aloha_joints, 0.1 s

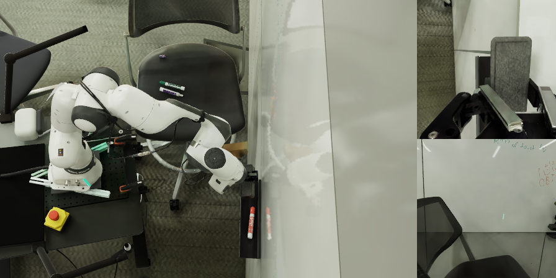R joints -6 16 -16 -117 32 148 54, 636 -212 192, 38 9 -92, 92 -17 36, 46. Camera 395 -891 1982, 6 44 -90, 99 -14 0
[-0.098, 0.271, -0.274, -2.034, 0.552, 2.584, 0.941, 0.54]

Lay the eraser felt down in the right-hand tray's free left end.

[-0.108, 0.318, -0.257, -2.019, 0.590, 2.614, 0.910, 0.09]
